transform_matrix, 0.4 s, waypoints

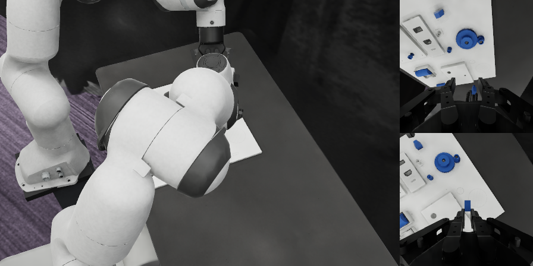R 471 118 119, 20 16 -97, 80 -59 7, 11. L 508 270 153, -21 -55 -81, 93 -36 0, 44. Camera 86 -585 1140, 24 54 -80, 91 -41 0
right matrix: 0.563 0.801 0.204 0.471 0.788 -0.594 0.162 0.118 0.251 0.069 -0.966 0.119; gripper: 0.011
left matrix: 0.290 0.934 -0.208 0.508 0.755 -0.357 -0.551 0.270 -0.589 0.002 -0.808 0.153; gripper: 0.044

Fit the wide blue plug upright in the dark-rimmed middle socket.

right matrix: 0.325 0.943 0.070 0.478 0.922 -0.333 0.196 0.147 0.208 0.001 -0.978 0.119; gripper: 0.000
left matrix: 0.274 0.941 -0.199 0.499 0.760 -0.339 -0.554 0.206 -0.589 0.001 -0.808 0.149
